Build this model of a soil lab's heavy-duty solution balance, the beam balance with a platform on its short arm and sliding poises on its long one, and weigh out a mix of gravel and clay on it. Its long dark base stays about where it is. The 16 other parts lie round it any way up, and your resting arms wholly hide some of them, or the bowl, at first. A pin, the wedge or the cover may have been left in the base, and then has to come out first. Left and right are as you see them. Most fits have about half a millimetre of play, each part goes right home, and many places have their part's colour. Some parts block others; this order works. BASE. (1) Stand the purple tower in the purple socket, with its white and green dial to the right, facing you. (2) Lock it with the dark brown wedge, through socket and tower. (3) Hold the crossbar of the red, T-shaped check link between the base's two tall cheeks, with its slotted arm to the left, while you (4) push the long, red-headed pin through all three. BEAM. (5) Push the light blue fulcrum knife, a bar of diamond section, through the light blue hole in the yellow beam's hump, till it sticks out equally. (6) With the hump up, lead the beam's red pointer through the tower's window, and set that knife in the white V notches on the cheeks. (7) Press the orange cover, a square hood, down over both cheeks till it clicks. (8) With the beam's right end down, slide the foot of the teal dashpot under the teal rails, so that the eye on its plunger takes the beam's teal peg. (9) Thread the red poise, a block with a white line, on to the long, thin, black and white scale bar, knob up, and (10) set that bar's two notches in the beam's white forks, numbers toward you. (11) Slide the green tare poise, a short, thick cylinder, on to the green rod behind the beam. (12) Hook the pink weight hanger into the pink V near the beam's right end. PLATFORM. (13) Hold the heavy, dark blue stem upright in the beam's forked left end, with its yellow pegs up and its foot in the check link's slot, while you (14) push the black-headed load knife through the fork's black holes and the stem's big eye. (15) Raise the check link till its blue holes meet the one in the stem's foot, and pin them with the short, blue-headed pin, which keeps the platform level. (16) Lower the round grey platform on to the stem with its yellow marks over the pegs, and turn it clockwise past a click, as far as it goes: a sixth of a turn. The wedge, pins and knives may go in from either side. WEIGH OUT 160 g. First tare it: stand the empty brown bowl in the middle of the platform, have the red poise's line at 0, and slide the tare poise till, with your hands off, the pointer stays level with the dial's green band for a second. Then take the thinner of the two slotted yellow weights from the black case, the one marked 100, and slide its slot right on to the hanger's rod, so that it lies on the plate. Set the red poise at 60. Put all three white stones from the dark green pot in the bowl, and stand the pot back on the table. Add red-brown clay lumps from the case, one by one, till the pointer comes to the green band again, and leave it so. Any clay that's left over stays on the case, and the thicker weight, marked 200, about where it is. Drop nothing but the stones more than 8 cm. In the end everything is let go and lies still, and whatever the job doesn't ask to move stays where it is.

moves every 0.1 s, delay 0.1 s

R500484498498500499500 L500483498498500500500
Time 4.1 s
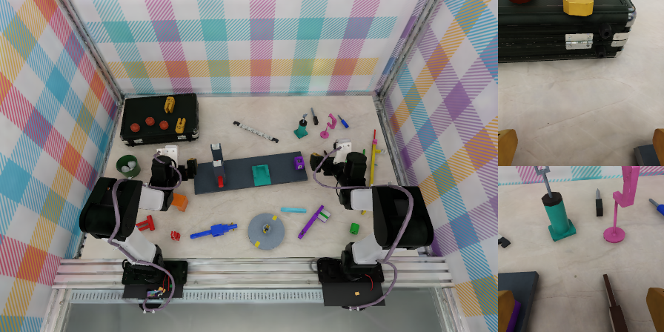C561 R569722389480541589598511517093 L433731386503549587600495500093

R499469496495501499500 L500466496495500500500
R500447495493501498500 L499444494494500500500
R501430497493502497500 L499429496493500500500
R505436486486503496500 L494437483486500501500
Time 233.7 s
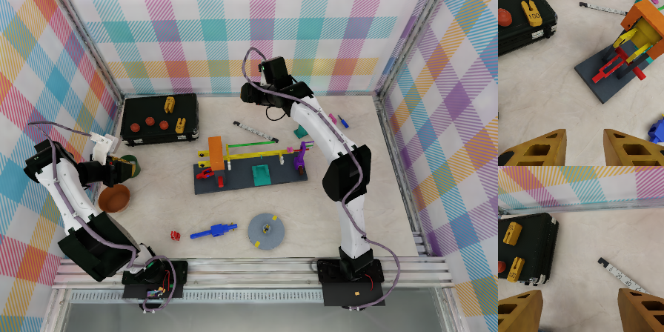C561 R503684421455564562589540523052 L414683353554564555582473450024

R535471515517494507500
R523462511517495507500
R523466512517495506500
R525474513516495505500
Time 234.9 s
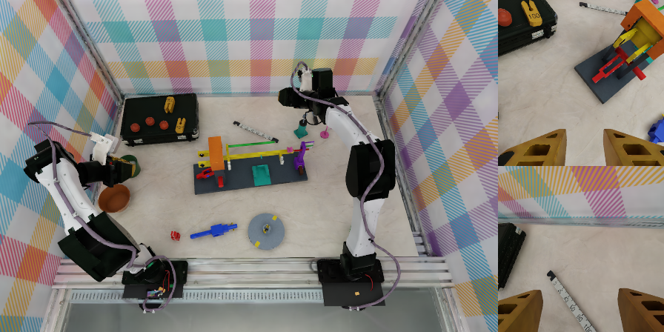C561 R534695433449551569585540534052 L414683353554564555582473450024

R525494505512494500500
R526497502512495498500
R526499501514495496500
R520502497513495495500
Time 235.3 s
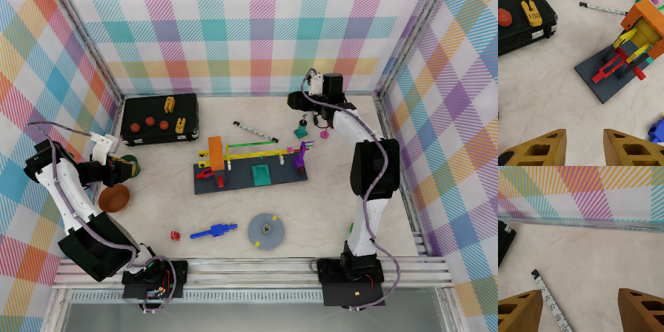C561 R541701433448550569585537537052 L414683353554564555582473450024

R515497496512495495500
R510488497513495496500
R508482498513496496500
R508482497512497496500
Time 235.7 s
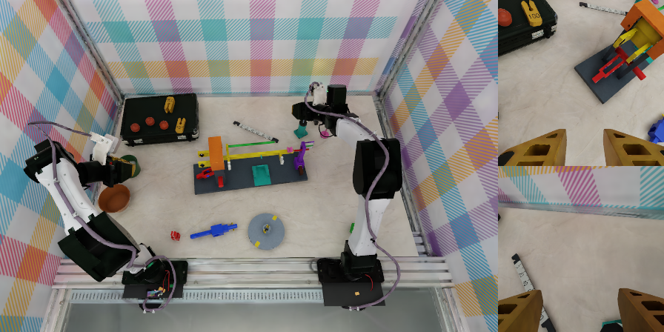C561 R545710431449551569586532540052 L414683353554564555582473450024

R508481497512497496500
R509481497512498496500
R511483498512498496500
R512486497511498495500
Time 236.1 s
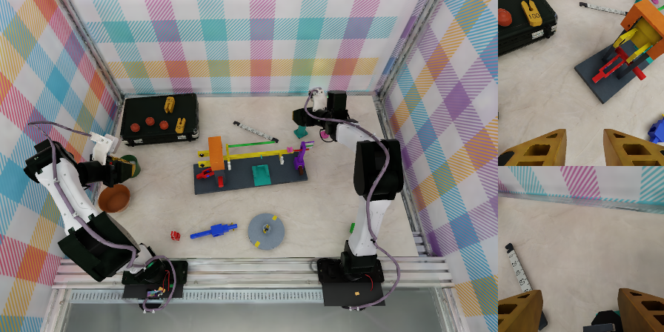C561 R546714428449552569586526544052 L414683353554564555582473450024

R513489496511499494500
R514494493512498493500
R515498492513498492500
R517499493513499491500
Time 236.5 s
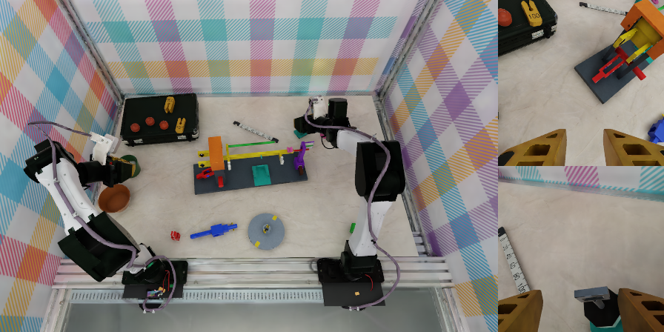C561 R548720424450553568586521546052 L414683353554564555582473450024

R517497495513499491500
R516493498513500491500
R513485503512500493500
R513482505512501494500
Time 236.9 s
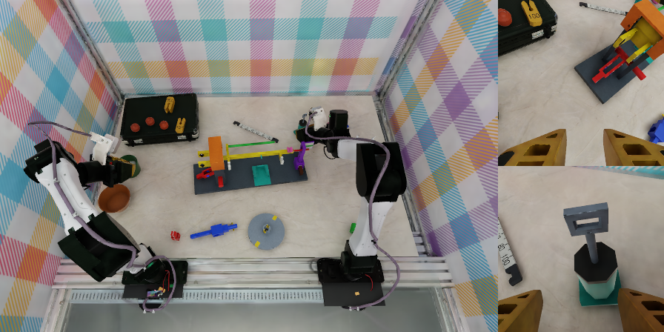C561 R551728419452555569586514549052 L414683353554564555582473450024

R513482505512501495500
R513486503511501495500
R513486503510501495500
R512485505509501496500
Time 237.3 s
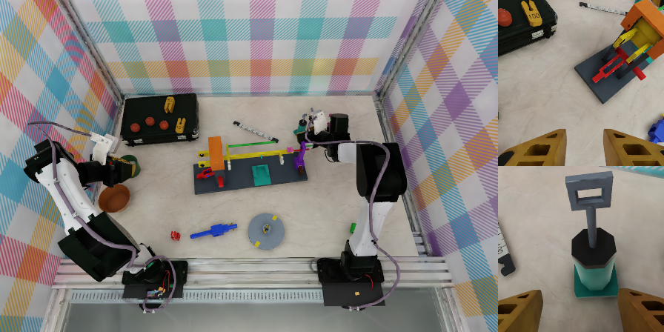C561 R552730417453554570586509551052 L414683353554564555582473450024

R511485505509502496500
R511487504508502496500
R511488503508502496500
R510485505508501497500
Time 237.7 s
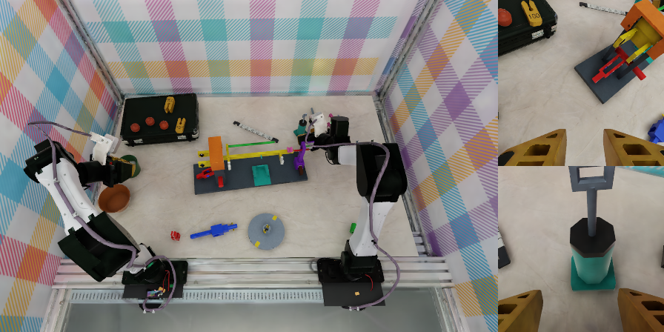C561 R553731416454554571586505551052 L414683353554564555582473450024

R510482507507501498500
R509481508507502499500
R509482508507502499500
R508482507506502499500
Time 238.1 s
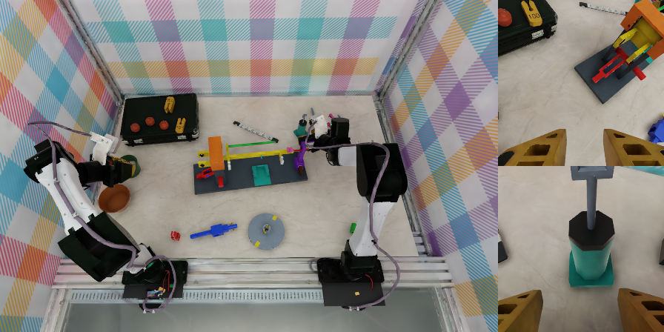C561 R553732416455554571586503552052 L414683353554564555582473450024

R508482507506502499500
R507484506505502499500
R505486505505501499500
R502491503503500500500
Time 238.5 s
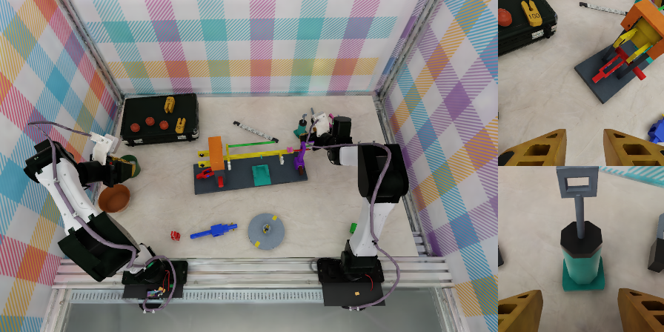C561 R555729417456551574586501550052 L414683353554564555582473450024

R500496502
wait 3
R495504506
R491507511
R491507511500499500500
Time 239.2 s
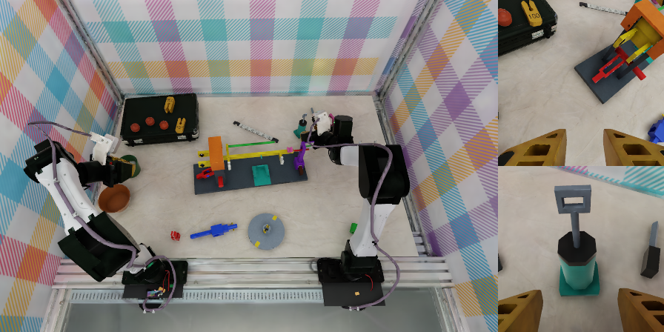C561 R556727418456550575586500550052 L414683353554564555582473450024

R491512514
R489520513
R488523513497499500500
R488521511497498500500
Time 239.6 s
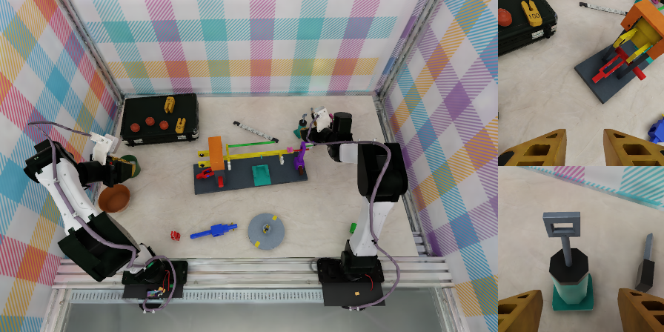C561 R555726422457548576586498550052 L414683353554564555582473450024

R488518510
R489517510
R488518509
R488520509497499500500
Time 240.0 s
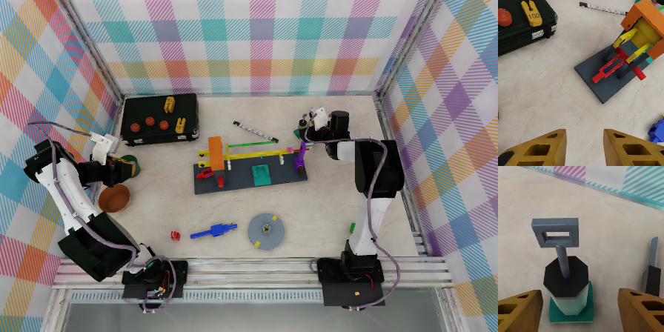C561 R554728424456548576586498551052 L414683353554564555582473450024

R489519507497500500500
R490517505497500501500
R492516503497500501500
R493516503
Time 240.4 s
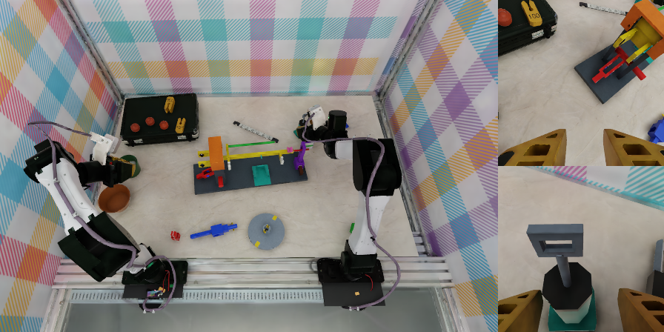C561 R553729426456548576586498551052 L414683353554564555582473450024

R493516503497500501500
R493516503497500501500
R494514501497500501500
R496507500
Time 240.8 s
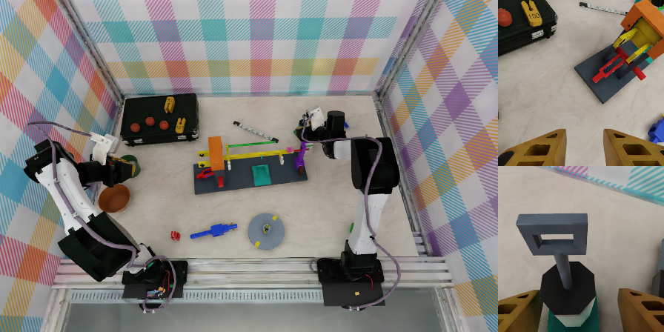C561 R552732426456549575586499551052 L414683353554564555582473450024

R498501501
R500498502
hold
hold
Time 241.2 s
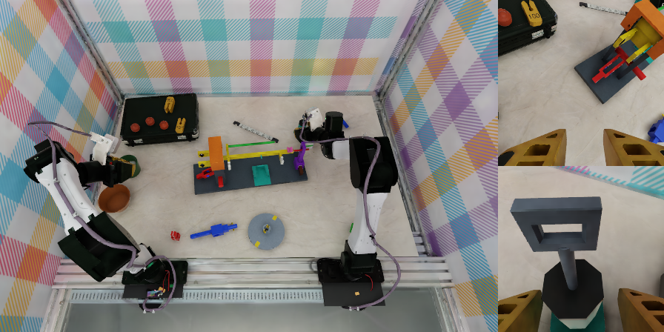C561 R551733426456550575586500551052 L414683353554564555582473450024

hold
hold
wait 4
R500501499500500500460
R500501499500500500460
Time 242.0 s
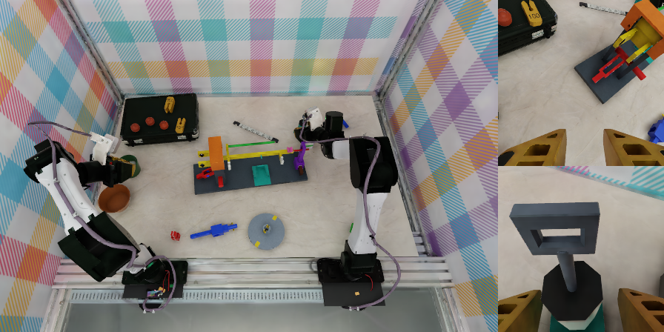C561 R551732427456549575586500551042 L414683353554564555582473450024

R500501499500500500467
R500501499500499500471
R500501499500500500471
R500501499500500500471
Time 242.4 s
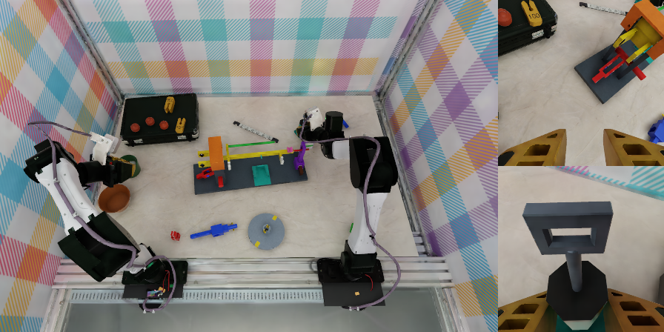C561 R551732427456549575586499551030 L414683353554564555582473450024

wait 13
R500497499
R500493499
R500490499
R500486499
R500482498
R500478498
R498469497498499500490
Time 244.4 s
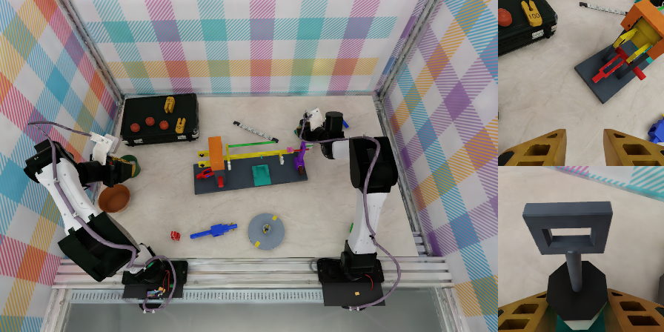C561 R551732427456549575586499551030 L414683353554564555582473450024

R497461496498498501490
R494450493496497504490
R490439492496496507490
R485433490495494510490
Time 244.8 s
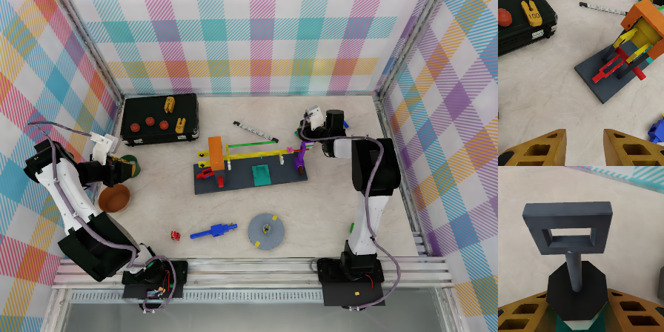C561 R551728424455554571586504551030 L414683353554564555582473450024

R483433487493493512490
R480433481490492514490
R478435476487491515490
R475429470485490517490
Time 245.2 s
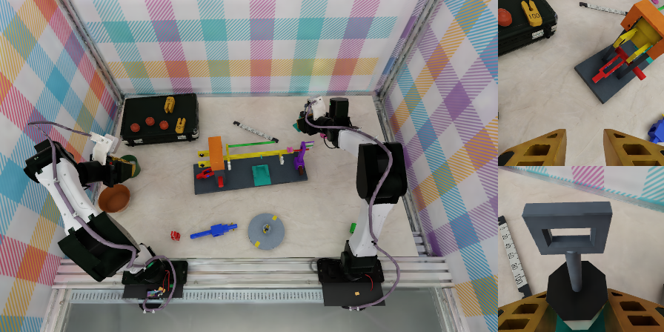C561 R547715423448554567583514553030 L414683353554564555582473450024

R473423466483489519490
R478437470487491515490
R476436464486491516490
R474436457483491516490
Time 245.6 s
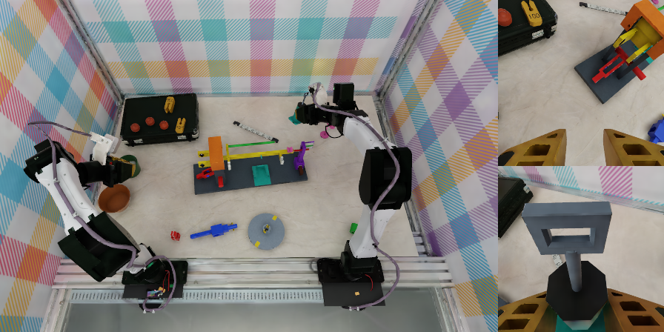C561 R542700418437553557577531555030 L414683353554564555582473450024

R472438451485493515490
R479446459490495511490
R480452455493497509490
R481458454493498508490
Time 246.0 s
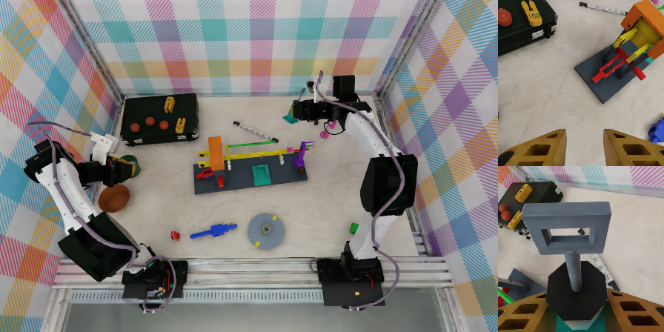C561 R535687409430552548571546553030 L414683353554564555582473450024

R480465449493500506490
R480471443494502504490
R482477443495505502490
R491482460497505501490
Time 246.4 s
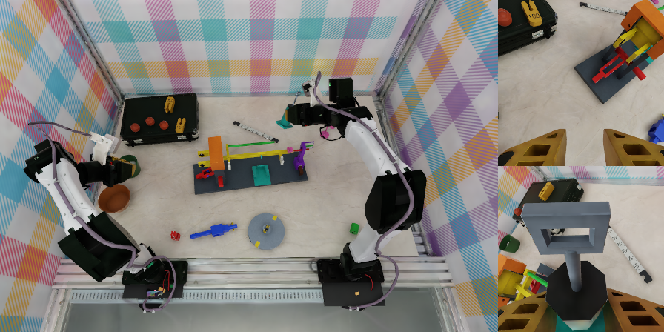C561 R529681397427551546569551552030 L414683353554564555582473450024

R493483464498507500490
R494484465499509499490
R490485457499509499490
R493480467501507500490
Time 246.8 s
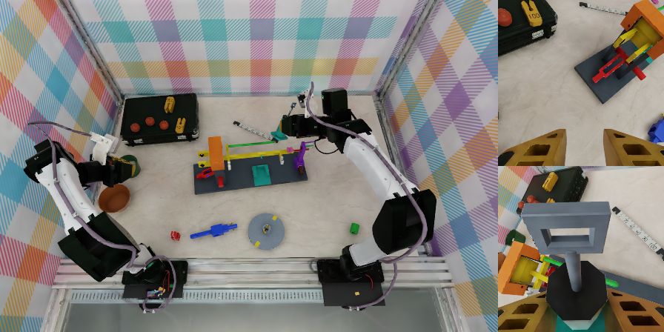C561 R523680383431555547572552546030 L414683353554564555582473450024

R495478469502508500490
R496482467501510499490
R492486458500510498490
R496485467501508499490
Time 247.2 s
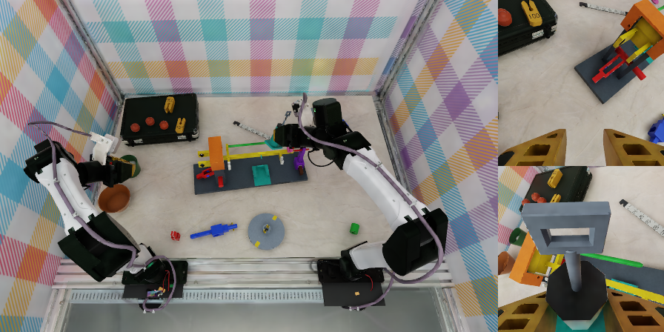C561 R519677375433555551575551543030 L414683353554564555582473450024

R500489470501511498490
R501497468500513496490
R497503461500514495490
R499513470503514493490
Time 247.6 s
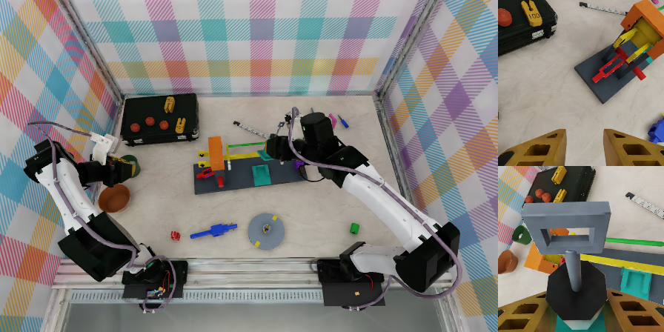C561 R513676364437556554578549540030 L414683353554564555582473450024

R507524486507518490490
R512529499508519489490
R511527508511518490490
R509522515514516492490
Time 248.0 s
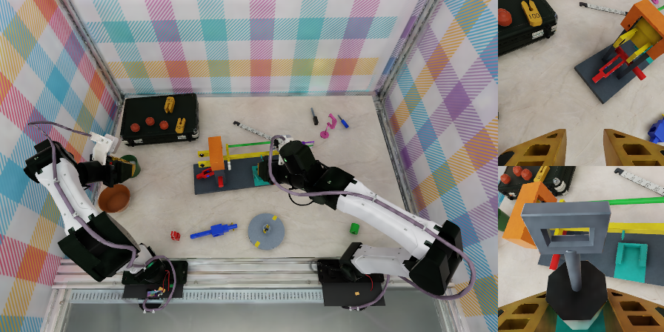C561 R511688355449562559586538534030 L414683353554564555582473450024

R507525519515515492490
R505514516512512494490
R504512515513511494490
R502512516515511495490
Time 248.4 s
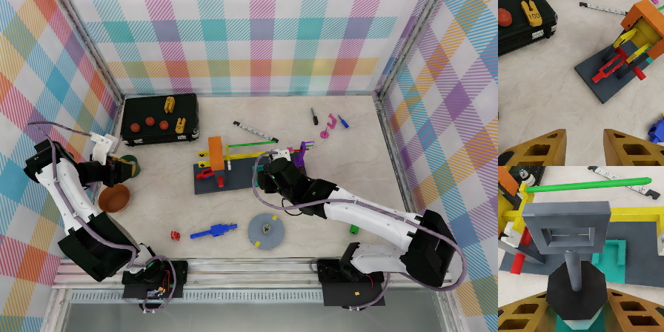C561 R512701357462562568593525529030 L414683353554564555582473450024

R503523515515512492490
R504517512511510493490
R504514513512510493490
R503511515514510494490
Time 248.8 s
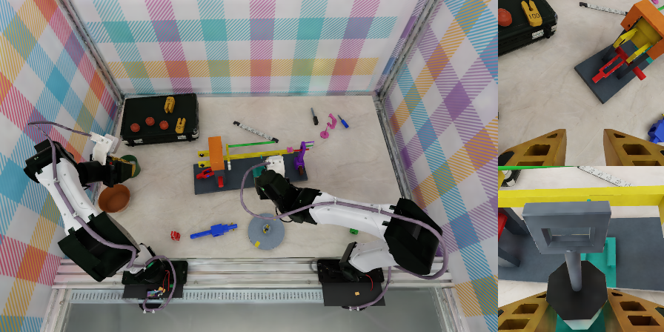C561 R511712359474559576596513523030 L414683353554564555582473450024

R503516513514510493490
R504518511512509492490
R504511512511508494490
R503499512510507497490
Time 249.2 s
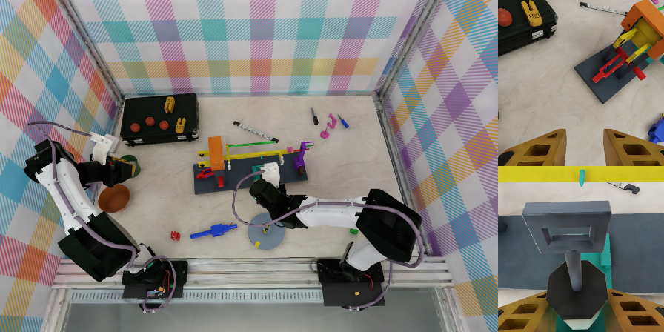C561 R511722361482556581598504519030 L414683353554564555582473450024

R504498511509506498490
R505499510508505498490
R506501508506504497490
R506502507505504497490
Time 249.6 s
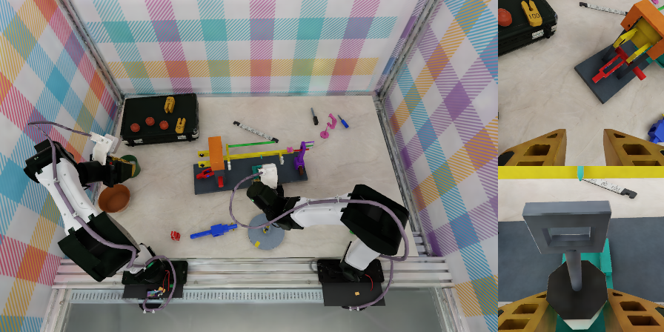C561 R510725363485552584599503516030 L414683353554564555582473450024

R506500508504503497490
R506500508504503497490
R507501508503503497490
R506502508503503497490
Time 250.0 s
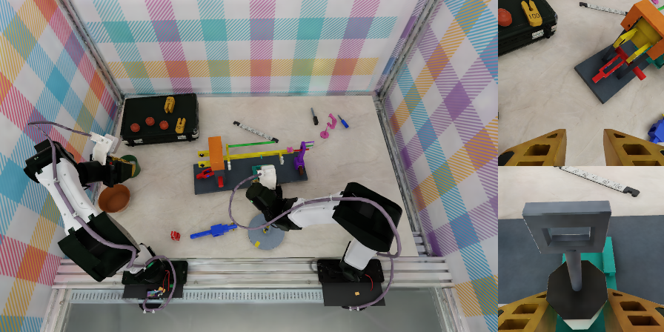C561 R510727364485551585599503516030 L414683353554564555582473450024

R507502508503503497490
R508500507503503497490
R509497507503503497490
R509496506502503497490
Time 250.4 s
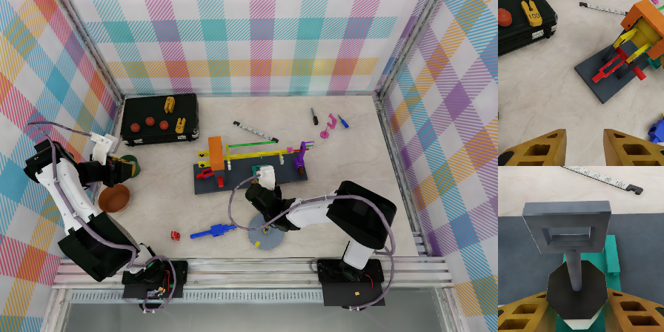C561 R509728364484550585599503517030 L414683353554564555582473450024

R509496506502503497490
R509497505502503497490
R508497505502503497490
R508497504502503497490
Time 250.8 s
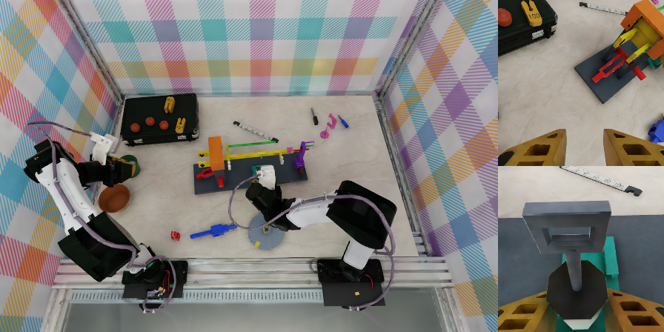C561 R509728365485550585599502516030 L414683353554564555582473450024

R506497503501503498490
R504498502
R502498501
hold
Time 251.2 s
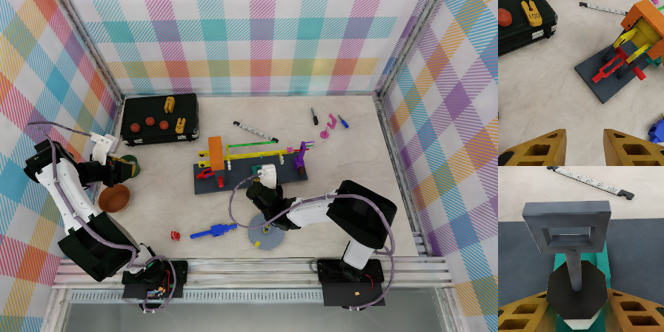C561 R511728366488549586599500514030 L414683353554564555582473450024

hold
hold
hold
R499498500
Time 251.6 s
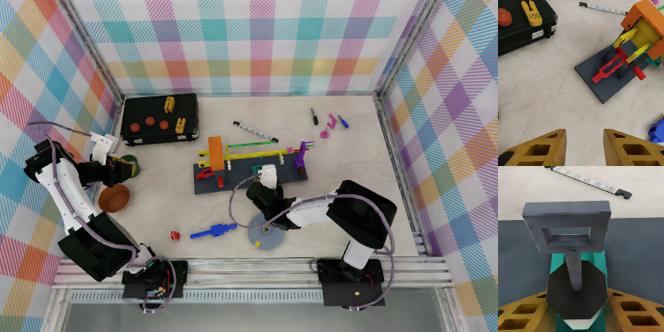C561 R512728366489549586599499514030 L414683353554564555582473450024

R498497501
R497496501
R497496501
R497496503502500502490
R497497506504500502490
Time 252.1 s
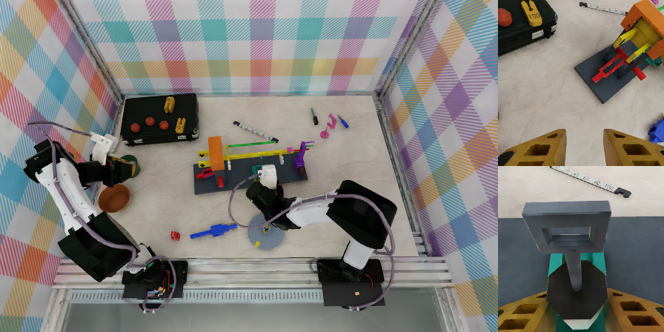C561 R512728366489550586599498514030 L414683353554564555582473450024

R496498507503500502490
R496500509503500502490
R496502507
R495502506
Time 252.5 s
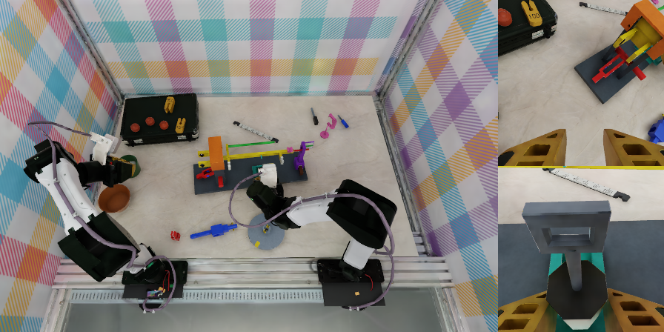C561 R512728367489549587599499513030 L414683353554564555582473450024

R495501504
R494500503
R495500503
R495501503
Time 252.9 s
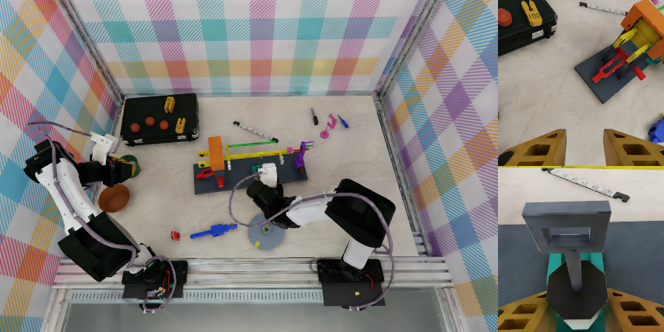C561 R512728368489548587599499513030 L414683353554564555582473450024

R496501502
R497500502
R498499501
hold
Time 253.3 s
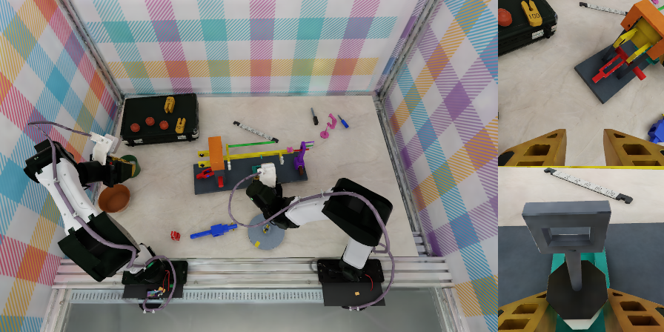C561 R511728368488547587599500513030 L414683353554564555582473450024

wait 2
R499500501
R499500503
R499500504
R498500505
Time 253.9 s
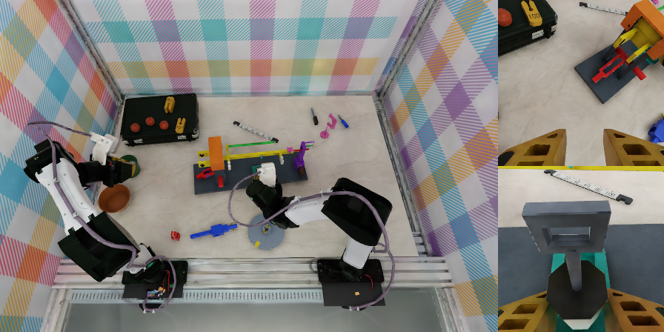C561 R511728369489547587599499513030 L414683353554564555582473450024

R498499503
R498499502
R498499502
R498499502
R498499502
R498499502
R498499502
R498499502
R498499501
